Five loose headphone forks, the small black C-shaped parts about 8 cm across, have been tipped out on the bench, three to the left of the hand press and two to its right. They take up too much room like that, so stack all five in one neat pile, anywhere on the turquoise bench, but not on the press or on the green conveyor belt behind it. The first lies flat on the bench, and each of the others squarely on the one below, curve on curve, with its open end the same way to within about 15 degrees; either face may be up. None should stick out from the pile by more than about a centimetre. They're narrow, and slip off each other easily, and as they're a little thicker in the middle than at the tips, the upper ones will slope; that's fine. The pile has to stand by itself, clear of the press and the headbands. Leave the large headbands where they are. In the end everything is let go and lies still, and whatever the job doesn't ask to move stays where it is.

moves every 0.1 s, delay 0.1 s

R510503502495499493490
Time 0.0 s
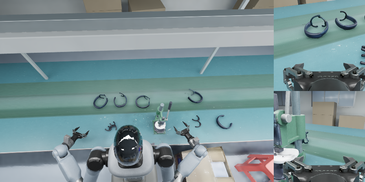C556 R598805362459525588590497543103e562792238 L371810353525561575594502466104e407784226

R520505503491498487490
R528504504489496484483e553472489
R532506504488496484488e558465489
R533510503487495485482
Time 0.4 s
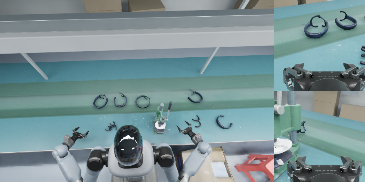C556 R607806363462543582588488546089e573786236 L371810353525561575594502466104e407784226

R533511503488495485488
R534510504488495485483e548465507
R533509504487495486488e549460508
R534510503487494486483
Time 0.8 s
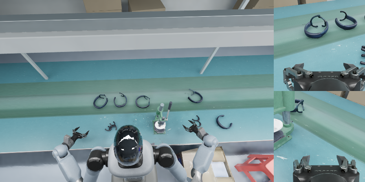C556 R622809365469566568579478557067e595772239 L371810353525561575594502466104e407784226

R535510503487494486488
R534510503487494487483
R534509503486493487488e538455524
R535510502486493488483e536451528
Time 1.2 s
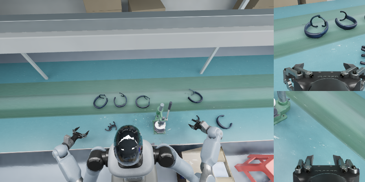C556 R636813366477583552569476568047e611757247 L371810353525561575594502466104e407784226

R536509503486493488488
R536511502486493488483
R536509502485492488488
R536509502485492489492e519454544
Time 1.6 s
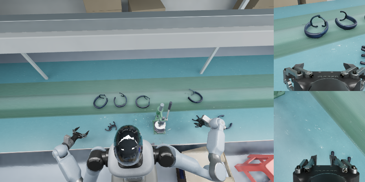C556 R650816368487594532557481580028e623740261 L371810353525561575594502466104e407784226

R537508502485492490500e515451548
R524506499491496494500
R522506499491497494500
R522507499490495494500
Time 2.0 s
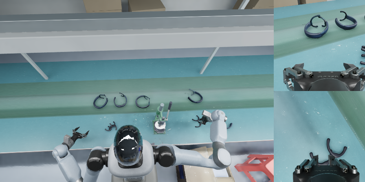C556 R659818368494598517549488586026e627726275 L371810353525561575594502466104e407784226

R523502503490494493500
R520505499490495494500
R517505497490495494500
R515503498492496495500
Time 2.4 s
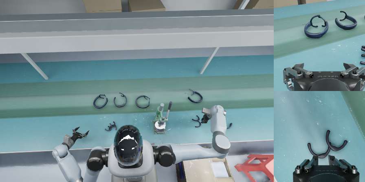C556 R666819369500600503541497591026e628714290 L371810353525561575594502466104e407784226

R512503498493497496500
R508502498496499498500
R507501499495498498500
R508502499493496497500
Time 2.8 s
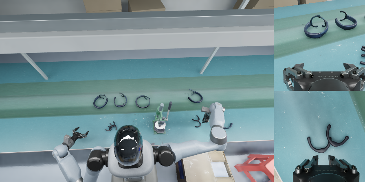C556 R670820369504600494537504593026e625709301 L371810353525561575594502466104e407784226

R508501501492495496500
R508502499492496496500
R507502498494498497500
R503501499
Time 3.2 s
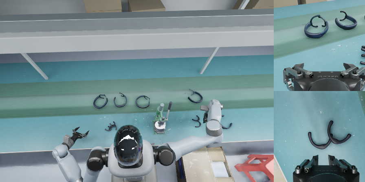C556 R672820369509599486532511594026e623707310 L371810353525561575594502466104e407784226

R502500498
hold
hold
R494502503
R488505507
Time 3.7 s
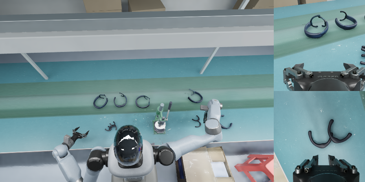C556 R673820369510598484532512594026e622707312 L371810353525561575594502466104e407784226

R480508511
R477509513500499501500
R483506510
R486505508499500501500
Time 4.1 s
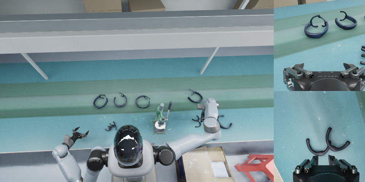C556 R666823374509598484532512594026e621707315 L371810353525561575594502466104e407784226

R487505508
R488504508
R490503506
R490504505500500501500
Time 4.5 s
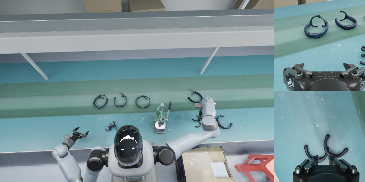C556 R662824376509598483532513594026e619707317 L371810353525561575594502466104e407784226

R491503506
R494503505
R495502504
R494502504500500501500
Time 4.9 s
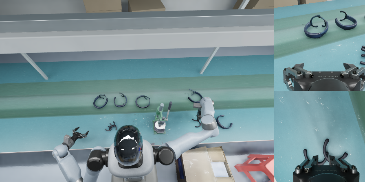C556 R660826377508598483532514594026e619708319 L371810353525561575594502466104e407784226

R492502505e495498508
R495501504
R499500502
hold
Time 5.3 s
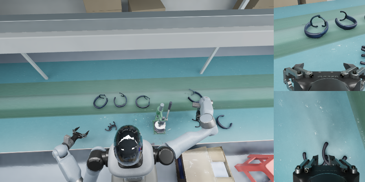C556 R658826379507598483532514594026e618707321 L371810353525561575594502466104e407784226

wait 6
R500506500
R500510499
R501512497
R501509499
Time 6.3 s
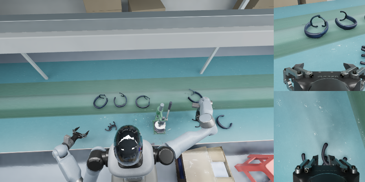C556 R658829379507598483532514594026e617708322 L371810353525561575594502466104e407784226

R501508499
R501507499
R501505499
R500505500
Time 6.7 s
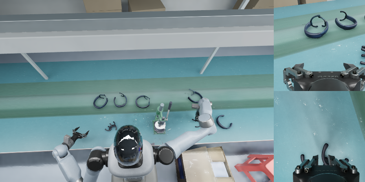C556 R658832378507598483532514594026e617710323 L371810353525561575594502466104e407784226

R500506499
R500505499
R500502499500500500474
R500501500500500500474
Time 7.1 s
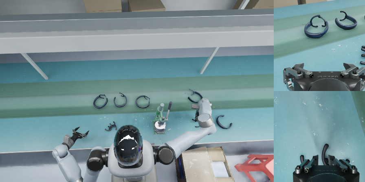C556 R658833378507598483532514594021e617710323 L371810353525561575594502466104e407784226

R500500500500500500483
R500500500500500500490
R500500500500500500490
R500500500500500500490
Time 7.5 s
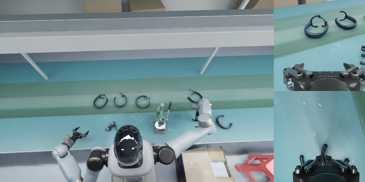C556 R658833378507598483532514594010e617710323 L371810353525561575594502466104e407784226

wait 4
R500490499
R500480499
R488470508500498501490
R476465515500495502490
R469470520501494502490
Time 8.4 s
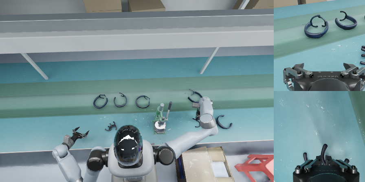C556 R656825379507598482530515594010e618707321 L371810353525561575594502466104e407784226

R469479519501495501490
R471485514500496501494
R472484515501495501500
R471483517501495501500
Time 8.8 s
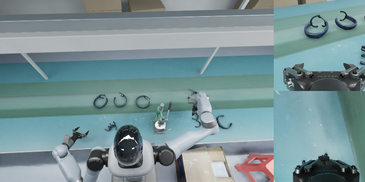C556 R645816386507598484524514596000e617702321 L371810353525561575594502466104e407784226

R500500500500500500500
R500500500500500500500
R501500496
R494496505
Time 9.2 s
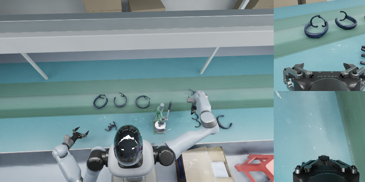C556 R641814388507598484522514597000e616700321 L371810353525561575594502466104e407784226

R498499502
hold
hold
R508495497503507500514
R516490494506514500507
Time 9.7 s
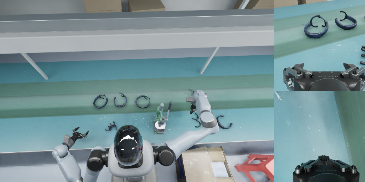C556 R642813389507599485525513596001e617700319 L371810353525561575594502466104e407784226

R524486490507517500507
R526485489507517500500
R528485489507517501506
R528487488506517502505
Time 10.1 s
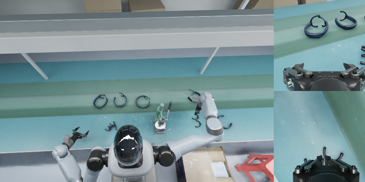C556 R652808384504600494548503588009e622701308 L371810353525561575594502466104e407784226

R531492488506517502508
R533497489507518501506
R533506488507518502508
R531511488506517503506e505510486
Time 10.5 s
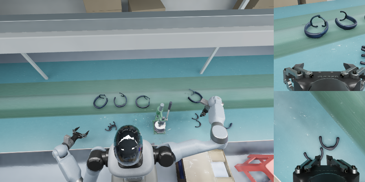C556 R664807378501600502568497574017e625705299 L371810353525561575594502466104e407784226

R529516488506518503508e503509491
R529520488505518502506
R518513491503511501500
R516512492502509501500
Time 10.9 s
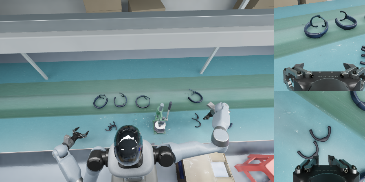C556 R674813373499600509582495557025e626709296 L371810353525561575594502466104e407784226

R515512496504511503500
R517514492503511502500
R515511493503510502500
R510509495503510503500
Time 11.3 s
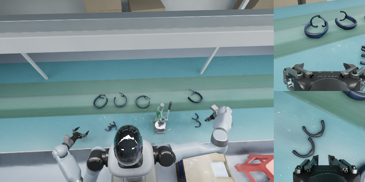C556 R678817372497599514589496546025e627711295 L371810353525561575594502466104e407784226

R511508495502509502500
R509507496501508501500
R506503498501505500500
R504502499502505501500
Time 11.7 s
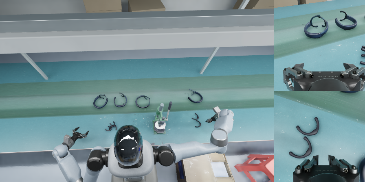C556 R681820370497598517593497535025e627712295 L371810353525561575594502466104e407784226

R504504498502507503500
R505505497502508503500
R508504497502508502500
R505503499502506501500
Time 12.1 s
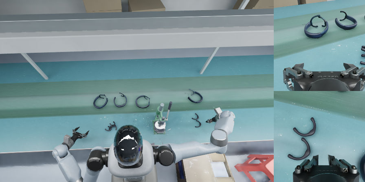C556 R682822370495598521596499527025e627713295 L371810353525561575594502466104e407784226

R504502497
hold
hold
hold
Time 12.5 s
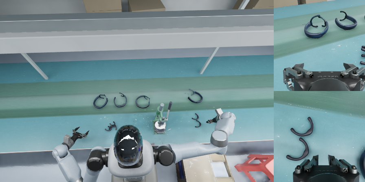C556 R683822369496597522597499523025e627713294 L371810353525561575594502466104e407784226

hold
R494502507500506500500
R488504514499512501500
R478506522500513502500
R477507524500512500500
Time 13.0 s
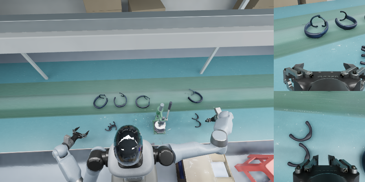C556 R680823375499597522600499508025e627713295 L371810353525561575594502466104e407784226

R483506513499507500500
R484505512499506501500
R486505513500509501500
R485505514500508501500
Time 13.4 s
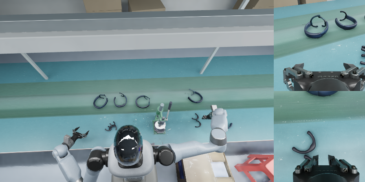C556 R675825380501598522600500497025e626712297 L371810353525561575594502466104e407784226

R487505511500508500500e496492512
R490504508499508500500e495487515
R492503506499506500500
R495502506500505500500
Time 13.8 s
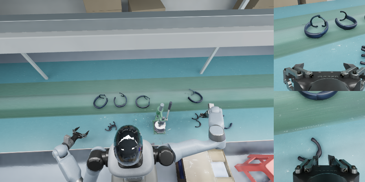C556 R670827385503597522599500484025e625709302 L371810353525561575594502466104e407784226

R497502501
R497501502500503500500
R496501504500506500500e495491510
R494502505500507500500e494490513
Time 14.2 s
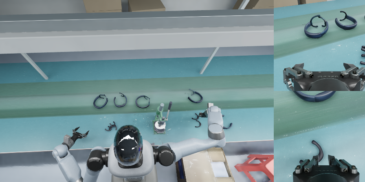C556 R669827386504597522598501478025e624708304 L371810353525561575594502466104e407784226

R495501505500506500500
R497501502500503500500
R499501500
hold
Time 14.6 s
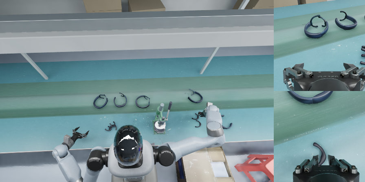C556 R668828388506597522596501472025e623705307 L371810353525561575594502466104e407784226

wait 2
R500506501
R500510501
R501511500
R502508500e493495515
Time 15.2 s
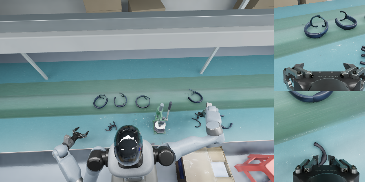C556 R667830388505597522596501472025e623706309 L371810353525561575594502466104e407784226

R502507500e492493517
R504507498
R503505499
R502505499
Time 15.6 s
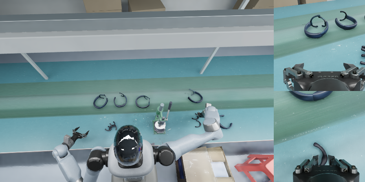C556 R667834388506597522596501472025e620705314 L371810353525561575594502466104e407784226

R501505501e493496513
R501503501501500500474e493496512
R503501498500500499474
R502500498500500500484
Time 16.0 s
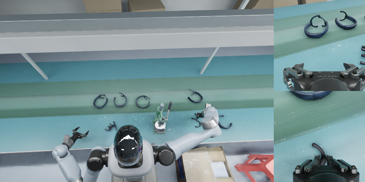C556 R667835388505597523596501472016e619704317 L371810353525561575594502466104e407784226

R500500500500500500485
R501500500500500500485
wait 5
R500490500
R500480500
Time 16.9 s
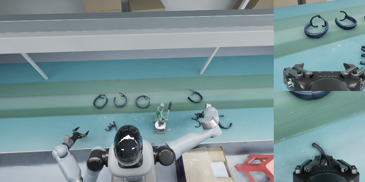C556 R668834388505597523596501472016e619702317 L371810353525561575594502466104e407784226

R486471509500497500490
R473468514499494500490e489470506
R465474519499493500490e483469515
R467482519499494499490
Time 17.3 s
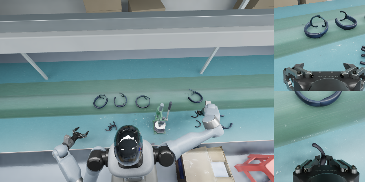C556 R662823392505597522597501476016e617696316 L371810353525561575594502466104e407784226

R470490513499495500490
R469489513499495501490
R469487516499495500490e478480520
R469488517500495500490e474479524
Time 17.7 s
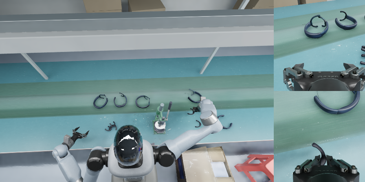C556 R651818399504598521599500483016e612689321 L371810353525561575594502466104e407784226

R471488514499494499490
R471490511498495500490
R471488515499495500490
R470487517500495500490e475485518
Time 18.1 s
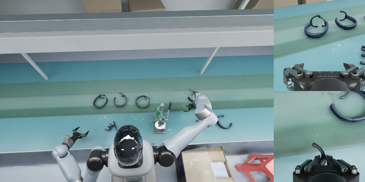C556 R638813407503598521600499492016e603682330 L371810353525561575594502466104e407784226

R469487516499495500490e471484520
R472489514499494499490
R472491511499495500490
R468490512499495501490e475489514
